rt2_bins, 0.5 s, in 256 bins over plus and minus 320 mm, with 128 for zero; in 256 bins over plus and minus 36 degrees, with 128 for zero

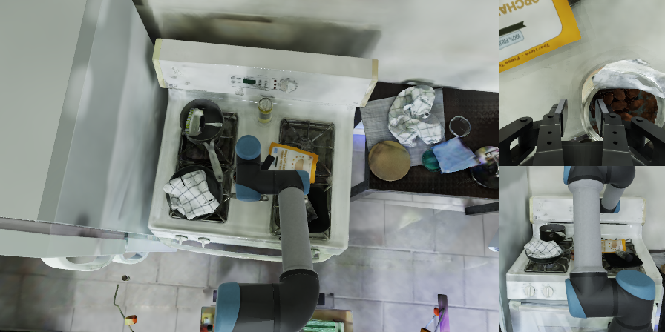R 641 196 235, 0 0 -100, -90 44 0, 30. Camera 351 165 1597, 21 2 -98, 10 -99 0

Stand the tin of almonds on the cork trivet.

0 128 128 127 128 129 129 255
